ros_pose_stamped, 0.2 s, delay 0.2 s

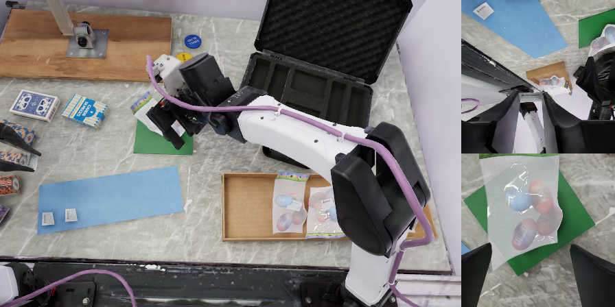R 371 62 74, 39 59 -70, 82 -57 -2, 87. L 230 312 166, 5 -43 -90, 94 -29 18, 26. Camera 13 4 707, 41 -9 -91, 0 -100 9
right_pose: {position: {x: 0.3707, y: 0.0617, z: 0.0738}, orientation: {x: -0.819, y: -0.427, z: -0.335, w: 0.187}}
right_gripper: {position: 0.0867}
left_pose: {position: {x: 0.2298, y: 0.3120, z: 0.1657}, orientation: {x: 0.796, y: 0.564, z: -0.107, w: 0.192}}
left_gripper: {position: 0.0256}

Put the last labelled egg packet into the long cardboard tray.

right_pose: {position: {x: 0.3777, y: 0.0656, z: 0.0904}, orientation: {x: -0.804, y: -0.427, z: -0.363, w: 0.197}}
right_gripper: {position: 0.0870}
left_pose: {position: {x: 0.2250, y: 0.3098, z: 0.1702}, orientation: {x: 0.797, y: 0.554, z: -0.124, w: 0.205}}
left_gripper: {position: 0.0197}
